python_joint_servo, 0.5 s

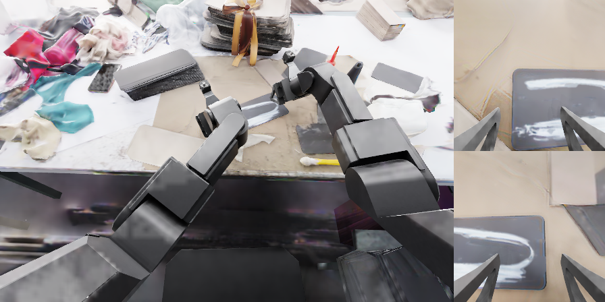R joints -39 10 12 -52 -20 22 58, 728 -172 54, 46 30 -83, 42 -90 -9, 70. L joints 28 7 -37 71 11 63 -61, 626 50 47, 52 15 -84, 43 -90 10, 69. Torso joints 62. Base. Camera 221 22 553, 50 -1 -86, -2 -100 0
right.servo_j([-0.684, 0.173, 0.217, -0.901, -0.357, 0.379, 1.014])
right.gripper.move(0.070)
left.servo_j([0.486, 0.119, -0.648, 1.231, 0.191, 1.100, -1.065])
left.gripper.move(0.069)
torso.move(0.062)
base.move(0.000, 0.000, 0.000)

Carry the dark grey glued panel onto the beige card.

right.servo_j([-0.711, 0.162, 0.232, -0.806, -0.340, 0.389, 0.950])
right.gripper.move(0.071)
left.servo_j([0.493, 0.115, -0.645, 1.182, 0.293, 1.093, -0.976])
left.gripper.move(0.070)
